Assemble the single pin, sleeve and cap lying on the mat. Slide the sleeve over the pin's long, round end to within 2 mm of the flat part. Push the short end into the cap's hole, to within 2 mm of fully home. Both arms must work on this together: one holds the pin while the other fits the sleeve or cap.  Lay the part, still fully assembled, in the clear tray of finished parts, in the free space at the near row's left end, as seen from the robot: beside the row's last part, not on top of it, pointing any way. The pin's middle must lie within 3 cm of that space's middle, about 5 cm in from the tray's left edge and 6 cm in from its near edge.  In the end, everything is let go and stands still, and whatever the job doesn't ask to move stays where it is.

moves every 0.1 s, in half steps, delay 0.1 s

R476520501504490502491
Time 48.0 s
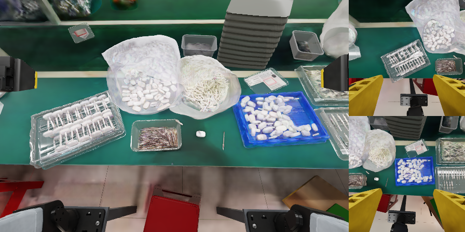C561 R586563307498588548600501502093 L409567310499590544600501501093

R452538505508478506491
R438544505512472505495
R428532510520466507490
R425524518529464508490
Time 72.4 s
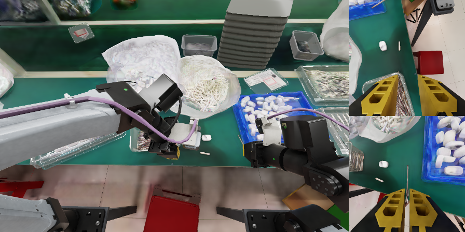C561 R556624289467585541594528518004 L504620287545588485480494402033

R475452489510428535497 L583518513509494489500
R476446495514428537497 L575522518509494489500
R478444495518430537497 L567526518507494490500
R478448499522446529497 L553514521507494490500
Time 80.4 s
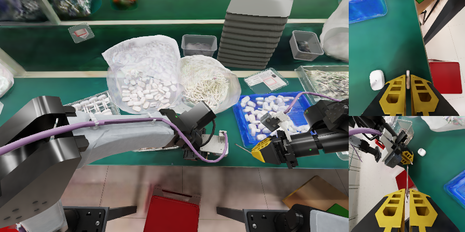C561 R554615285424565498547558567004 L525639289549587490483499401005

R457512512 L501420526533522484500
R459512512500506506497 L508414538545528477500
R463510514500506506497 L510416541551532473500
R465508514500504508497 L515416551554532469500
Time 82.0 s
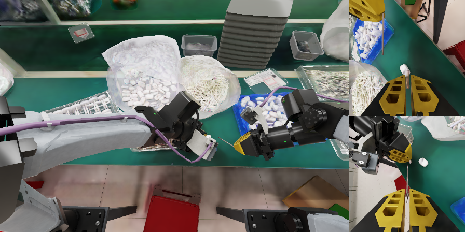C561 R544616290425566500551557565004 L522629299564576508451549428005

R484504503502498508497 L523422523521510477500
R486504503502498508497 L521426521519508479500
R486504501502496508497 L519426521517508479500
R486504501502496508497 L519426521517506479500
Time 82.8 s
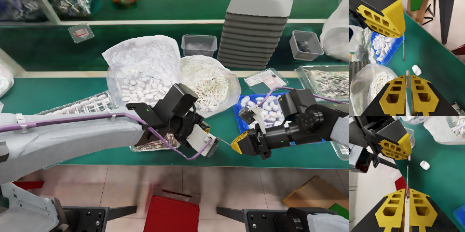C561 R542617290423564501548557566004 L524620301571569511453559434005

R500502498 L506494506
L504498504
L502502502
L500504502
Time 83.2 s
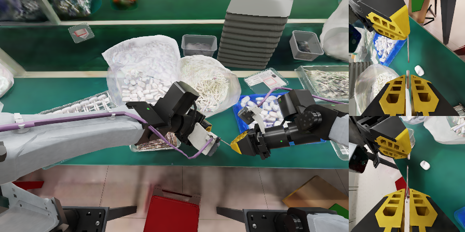C561 R542617290423564500548558566004 L525619302572568512454560435005

L498506500
L498506500
L498506500
L498506500
L498506500
L498506500
L498506500
R496500502 L502506494
R492498504 L505506490498502500500
R492498504 L505506490
R496498508 L504506492
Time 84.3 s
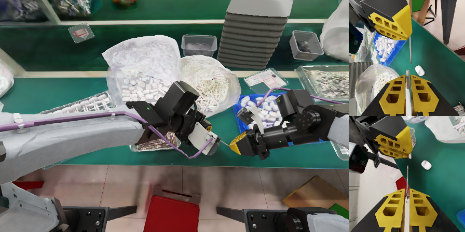C561 R541617290423564499548559565004 L525618302572568512454560435005

R500498508 L502506494
R500498508 L502506494
R500498508 L502506494
R500498508 L502506496
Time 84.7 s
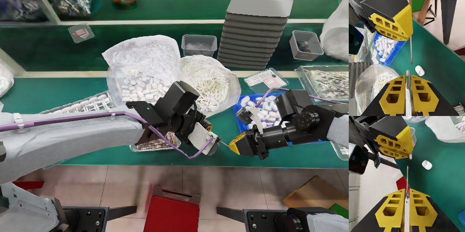C561 R541617290423564499548559565004 L525618302572568512454560435005

R502498508 L502506496
R502498506 L500506496
R502498504 L500506494
R500498504 L500506494
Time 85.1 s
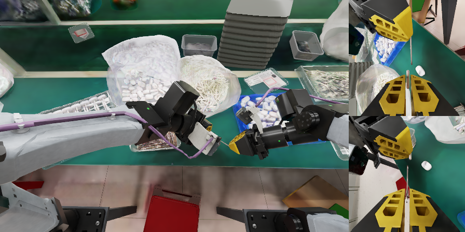C561 R541617290423564500548559565004 L526618302573568512454561435005

R502498504 L500506496
R502498504 L500506496
R502498504 L500506496
L500506496
L500506496
L498506498
L498506500
L498504500
L498504500
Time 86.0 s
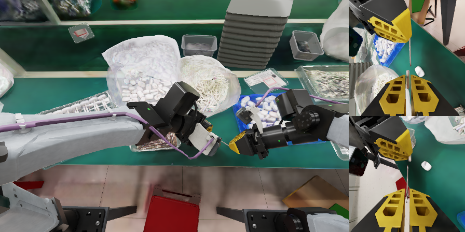C561 R541617291423564500548558565004 L526619302572568511454560435005

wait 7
R498504500
R498506502
R498506504
R500506504
R500504504
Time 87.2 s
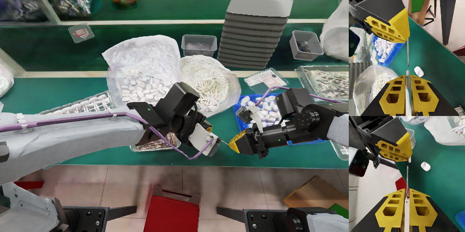C561 R541617291423564500548558566004 L526619301572568511454560435005

R500504504
R498502504
R498502504
R500502504
R500502504
hold
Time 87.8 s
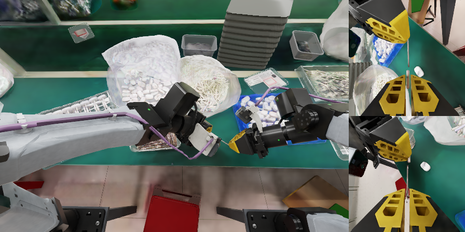C561 R541617291423564500548558566004 L526619301572568511454560435005

hold
hold
hold
hold
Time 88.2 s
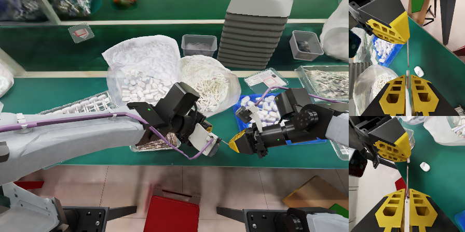C561 R541617292423564500548558566004 L526619301572568511454560435005

L500500498
hold
L502498496
L504498496502502500500
L506498494
L506498492
L507498488500504500500
L509498485
L507498488
L505498490
R496500500 L504498492
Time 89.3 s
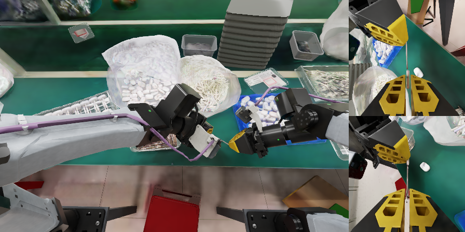C561 R541617292423564500548558566004 L526619300572568510453560435005

R494500502 L504498494
R494500502 L504498494
R494500502 L504498494
R496500500 L504498494
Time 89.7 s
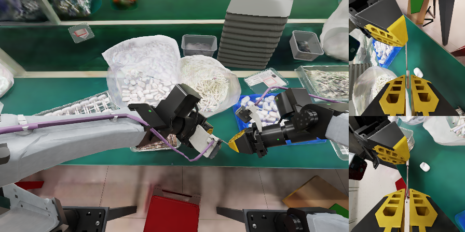C561 R541617292423564500549558565004 L526619300572568510453560435005

R496500500 L504498494
R496500500 L504498494
R496500500 L504498494
R496500500 L504498494
R496500500 L504496496
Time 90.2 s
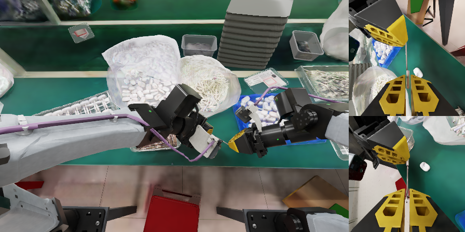C561 R540618292423564500549558565004 L526620300572569511453559435005

R496498500 L504496496
R496498502 L504494498
R498498502 L504494498
R498498502 L504494498
R498498502 L504494498
R496498500 L504494498
R496500500 L504494498
R494500498 L504494498
R494502498 L504494498
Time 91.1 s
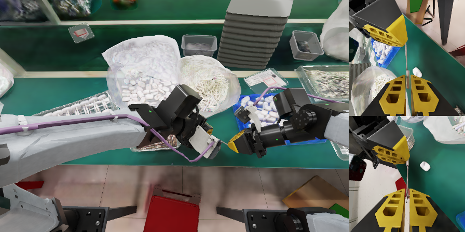C561 R540618291424565499549559564004 L526620300571569510452559435005

R494502498 L506494500
R494500498 L506492500
R496500498 L506492500
R496500498504498504497 L506492500
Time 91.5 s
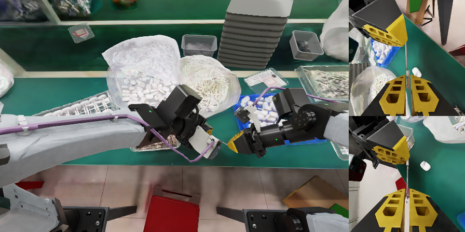C561 R540618291424565499550559564004 L526620300571570510452559435005

R496500498504498504497 L506492500
R496500498 L506492500
R496500498 L506492500
R496500498 L506492500
R496498498 L506492500
